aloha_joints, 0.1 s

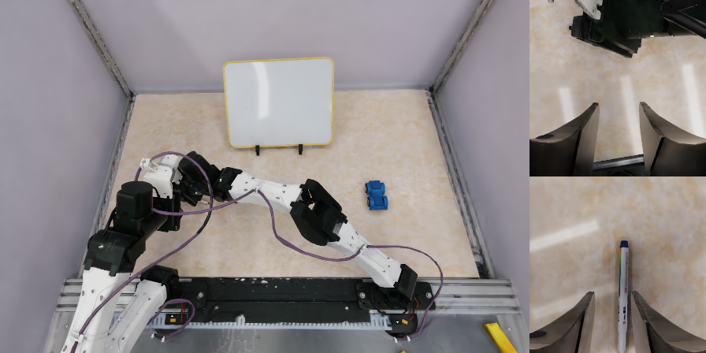R joints 62 149 127 -15 -6 -6, 295 295 54, 26 77 -58, 95 -33 0, 36. L joints -13 31 46 -56 -2 -2, 175 275 189, 75 -13 -65, -17 -99 0, 36. Camera -168 8 960, 49 4 -87, 1 -100 -4
[-0.222, 0.536, 0.810, -0.985, -0.039, -0.028, 0.38, 1.082, 2.595, 2.222, -0.269, -0.101, -0.101, 0.38]

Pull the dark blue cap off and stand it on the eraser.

[-0.222, 0.536, 0.810, -0.986, -0.039, -0.028, 0.38, 1.076, 2.563, 2.215, -0.269, -0.104, -0.093, 0.38]
